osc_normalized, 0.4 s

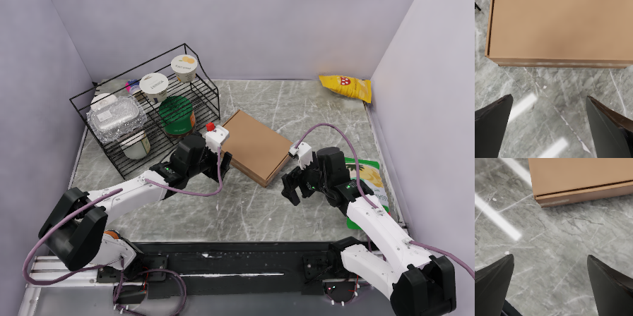R 229 -180 118, 53 52 -67, 67 -74 -4, 86. L 310 55 132, 67 -54 -51, -62 -78 0, 85. Camera -181 21 963, 51 -3 -86, -2 -100 2

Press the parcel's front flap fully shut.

[0.026, 0.002, 0.036, 0.015, -0.034, -0.014, -1.00, 0.002, 0.001, -0.001, 0.003, 0.005, 0.001, -1.00]
